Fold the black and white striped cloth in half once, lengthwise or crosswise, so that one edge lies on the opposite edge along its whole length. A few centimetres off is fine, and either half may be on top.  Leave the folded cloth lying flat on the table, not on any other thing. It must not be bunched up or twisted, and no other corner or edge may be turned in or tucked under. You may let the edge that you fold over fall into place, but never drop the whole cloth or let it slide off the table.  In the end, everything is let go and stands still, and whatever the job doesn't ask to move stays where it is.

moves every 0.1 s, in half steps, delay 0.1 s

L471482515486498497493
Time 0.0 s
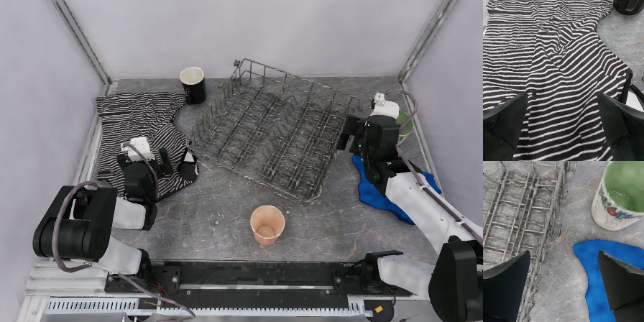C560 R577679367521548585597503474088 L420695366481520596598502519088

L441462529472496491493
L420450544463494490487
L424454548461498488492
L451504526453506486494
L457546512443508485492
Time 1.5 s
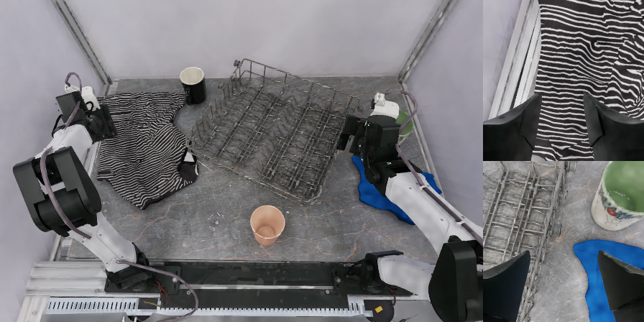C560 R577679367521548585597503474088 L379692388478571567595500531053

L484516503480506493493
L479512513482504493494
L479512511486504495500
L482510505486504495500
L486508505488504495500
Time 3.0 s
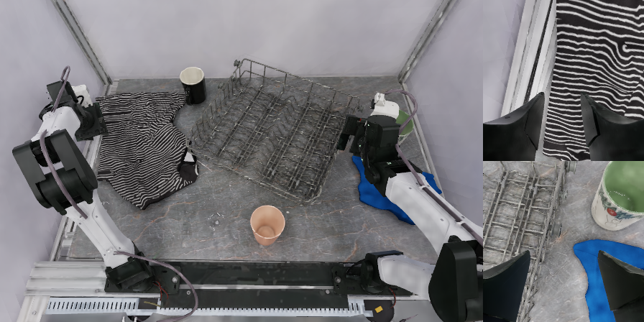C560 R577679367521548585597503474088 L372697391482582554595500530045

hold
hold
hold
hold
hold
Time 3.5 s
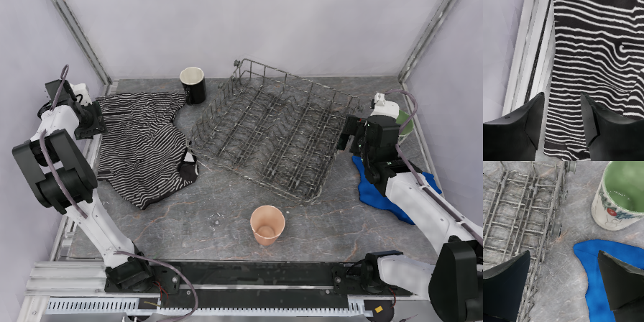C560 R577679367521548585597503474088 L372697391484582554596500529045

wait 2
L502524494492500498500
L504544490486500497500
L505560486480502495500
L507562480478502495500
L505546482482502497500
L503530488490500498500
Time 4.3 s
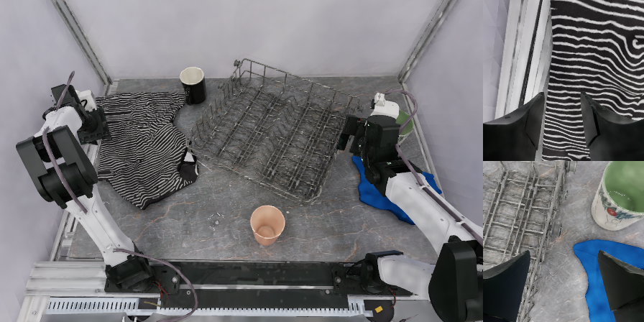C560 R577679367521548585597503474088 L373707389488588546596498528045

L500520494
L498518498
L498522498
L498526498
L498528498
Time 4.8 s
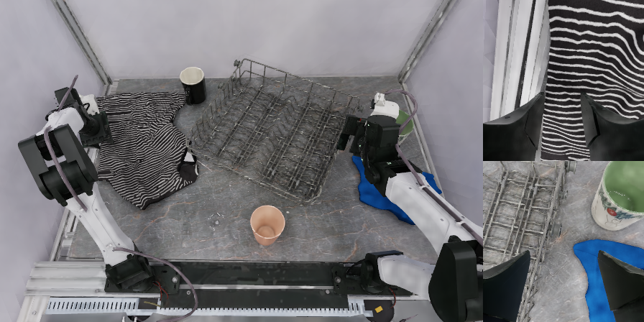C560 R577679367521548585597503474088 L373709389489589545596498528045

L500530496
L502526494
L504526490
L503522488
L503522488
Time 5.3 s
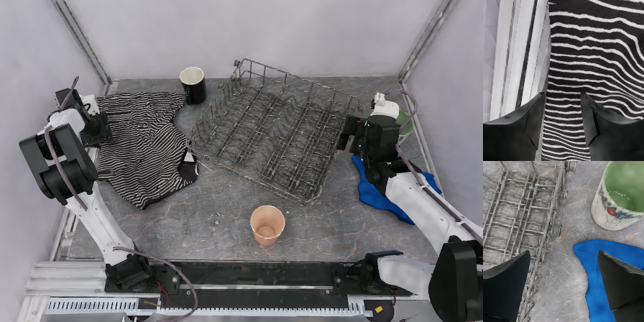C560 R577679367521548585597503474088 L372710390488588546596499528045

L503522488
L503522488
L503520488
L503518486
L503518486494500500500
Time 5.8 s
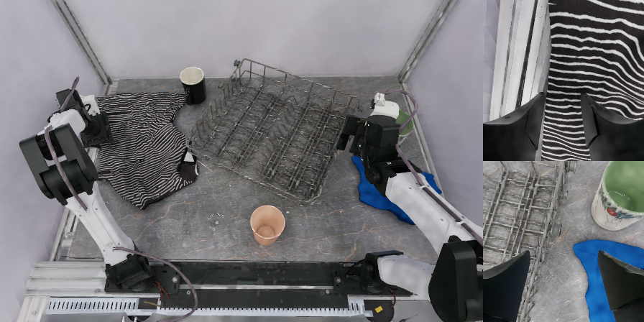C560 R577679367521548585597503474088 L372711390487587547596499528045

L505518486494500500500
L505518486492500500500
L505518486492500500500
L505518484492500500500
L503508484492500500494
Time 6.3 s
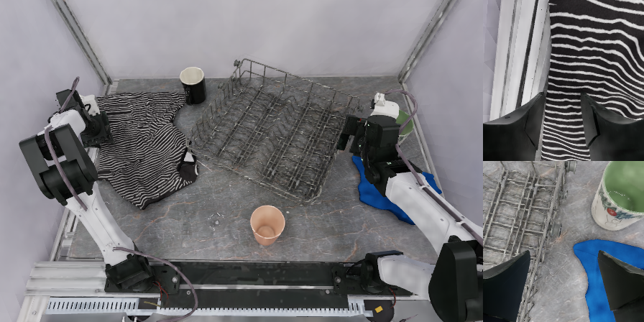C560 R577679367521548585597503474088 L372710390487587548596499528045

L503498484492500500494
L505496484492500500489
L503494484492498500493
L501492482492498500489
L499492482492498502493
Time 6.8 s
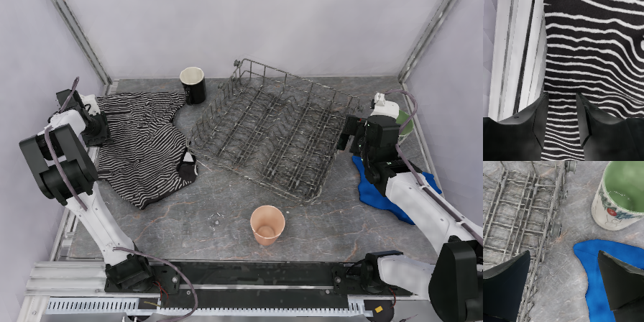C560 R577679367521548585597503474088 L373710391489587548596497527033

L501490482492498502487
L501490482490498502491
L501490482490498502474
L503492482492498500479
L505492484492500498488
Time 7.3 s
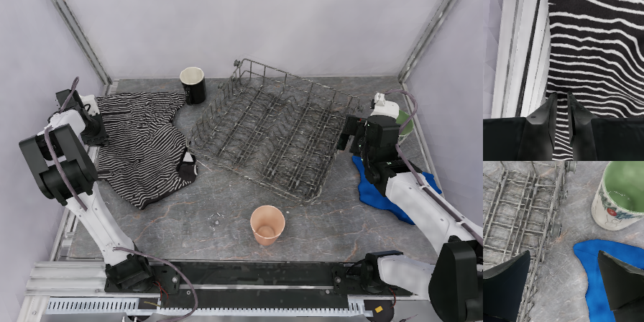C560 R577679367521548585597503474088 L372710390487587547596499528011

L503490486494500498491
L504488490496500500491
L504488494496500500491
L504450496498498500491
L502412498500496500491
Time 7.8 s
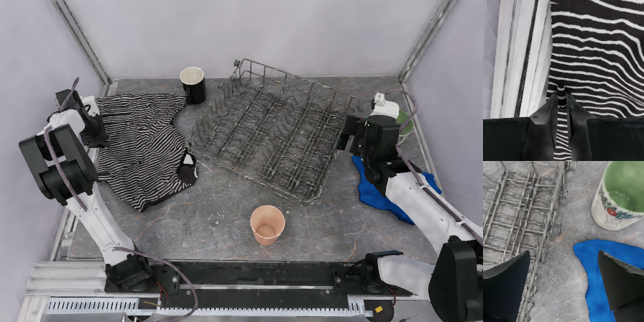C560 R577679367521548585597503474088 L372710388487589544596499529010

L516372509502490506491
L527344521507486512491
L537334528507484518491
L541338530507484520491
L515354517503482522491
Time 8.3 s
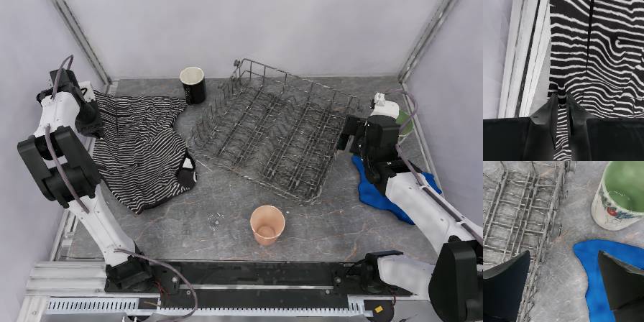C560 R577679367521548585597503474088 L378688389482590539595505531010

L488368503501480522491
L468398496501480516491
L464432496501482512491
L472480499498486504491
L478512503496490502491
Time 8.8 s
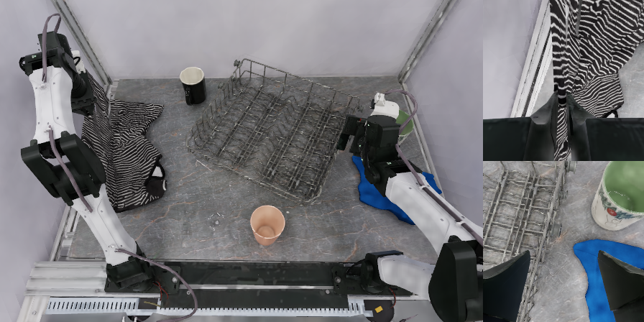C560 R577679367521548585597503474088 L378666388472588538592513537009

L482518511500492500491
L485510519504494502491
L485504525508494504491
L483502527510494504491
L485500527510494504491
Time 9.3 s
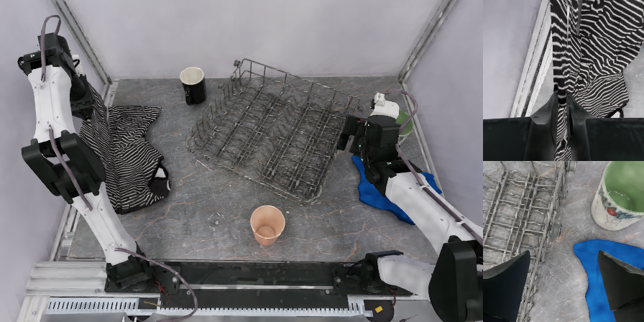C560 R577679367521548585597503474088 L377669386472590534592514538009

L485496525512496503491
L489494521510498504491
L493492516508500504491
L496494510
L500496504
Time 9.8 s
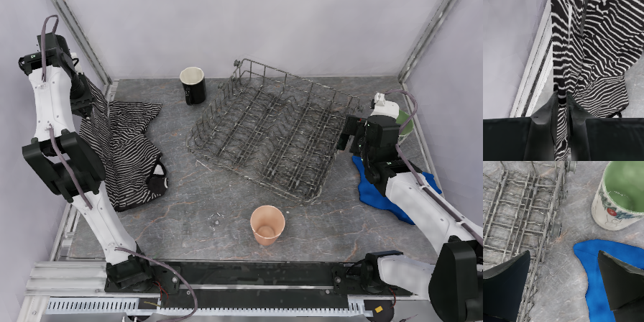C560 R577679367521548585597503474088 L375669389470588537591514540009

hold
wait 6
L524504507502500494492
L549508516505500488492
L569526523511502475492
L590542532514506465492
